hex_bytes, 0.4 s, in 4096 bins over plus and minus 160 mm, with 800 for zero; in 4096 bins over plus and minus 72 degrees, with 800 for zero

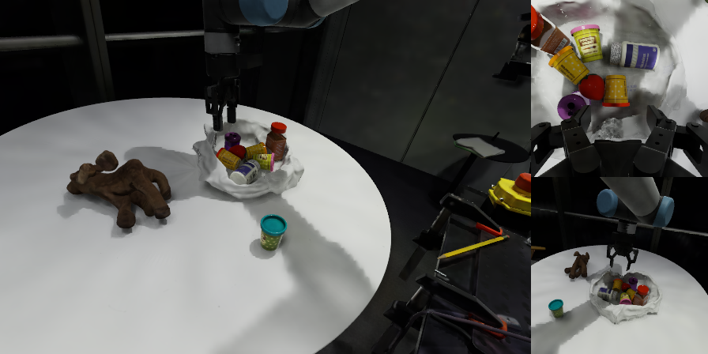R -57 291 644, 11 99 -13, -35 -8 -93, 64. Camera 420, 8 56 82, 99 -15 0

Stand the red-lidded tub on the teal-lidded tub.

7EA7F3A447FB81A7F481C
